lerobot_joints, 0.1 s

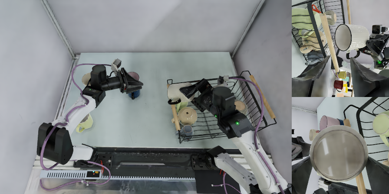R joints 25 44 54 -34 0 59, 239 -162 289, 84 38 -39, -10 -61 -79, 85. L joints -17 78 54 5 50 -65, 298 59 275, 37 -91 -18, -11 -23 97, 31. Camera -174 -3 966, 51 4 -86, 2 -100 -3
{"right_j1.pos": 25.0, "right_j2.pos": 43.9, "right_j3.pos": 53.9, "right_j4.pos": -33.6, "right_j5.pos": 0.2, "right_j6.pos": 59.3, "right_grip.pos": 100, "left_j1.pos": -17.1, "left_j2.pos": 77.5, "left_j3.pos": 54.5, "left_j4.pos": 4.9, "left_j5.pos": 49.8, "left_j6.pos": -65.3, "left_grip.pos": 36}

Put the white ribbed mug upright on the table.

{"right_j1.pos": 33.1, "right_j2.pos": 38.6, "right_j3.pos": 48.9, "right_j4.pos": -22.0, "right_j5.pos": 1.9, "right_j6.pos": 70.3, "right_grip.pos": 78, "left_j1.pos": -20.1, "left_j2.pos": 71.6, "left_j3.pos": 45.4, "left_j4.pos": 26.1, "left_j5.pos": 50.0, "left_j6.pos": -88.9, "left_grip.pos": 37}
